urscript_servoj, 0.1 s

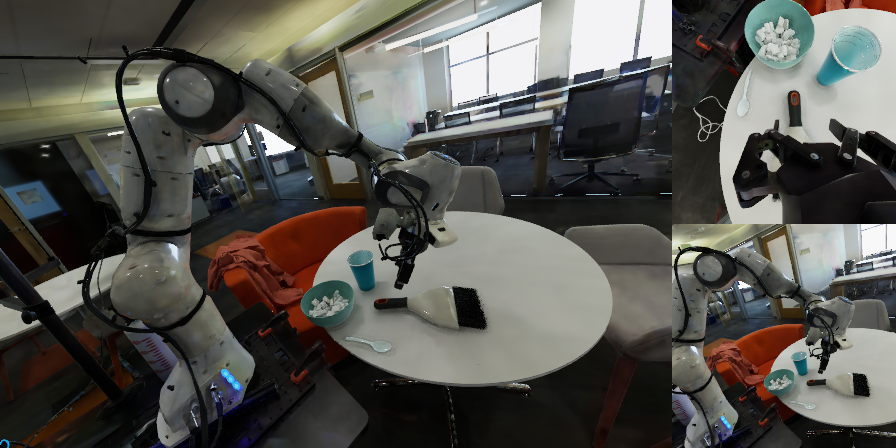R joints -10 26 -19 -114 25 116 14, 475 -187 116, -20 38 -90, 86 52 3, 87. Camera 48 -582 550, 52 77 -37, 74 -62 -25
servoj([-0.1720, 0.4561, -0.3263, -1.9960, 0.4296, 2.0270, 0.2435])
rq_move(1)

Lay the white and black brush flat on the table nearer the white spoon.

servoj([-0.1520, 0.3739, -0.3443, -2.0082, 0.3742, 1.9631, 0.3090])
